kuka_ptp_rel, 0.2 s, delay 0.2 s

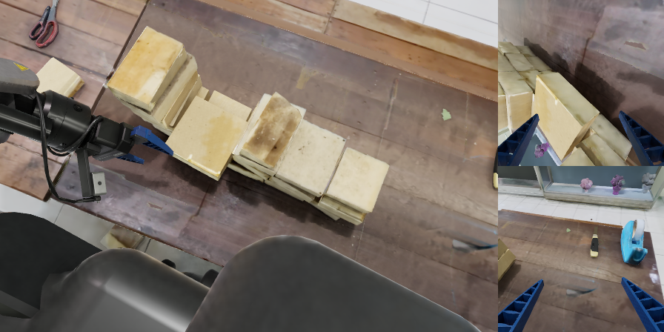R joints 18 -36 -45 -117 96 -69 49, 341 -418 247, 77 30 -57, 36 -93 0, 101. L joints -43 100 -96 -105 0 -35 134, 227 308 119, 19 -66 -73, -33 66 -68, 98. Camera 123 33 885, 22 12 -97, 46 -89 0

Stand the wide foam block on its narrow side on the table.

L: PTP_REL {A1 21.40, A2 -11.55, A3 22.22, A4 8.45, A5 -0.86, A6 -7.68, A7 -0.42}
L: GRIP(98.6)
